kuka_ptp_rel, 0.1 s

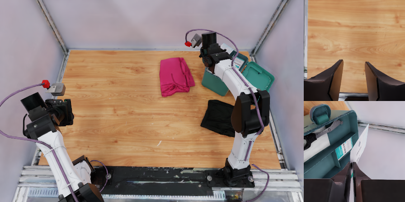R joints 14 111 97 -24 31 -54, 529 -287 223, 78 -33 -54, 39 -42 82, 2. L joints 35 47 54 -56 22 24, 203 380 207, 71 3 -70, 3 -100 -1, 37. Camera -170 18 979, 50 2 -87, 2 -100 -1

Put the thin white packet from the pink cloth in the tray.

R: PTP_REL {A1 -0.55, A2 0.54, A3 0.36, A4 0.35, A5 -0.39, A6 -0.35}
R: GRIP(0.0)
L: GRIP(37.4)
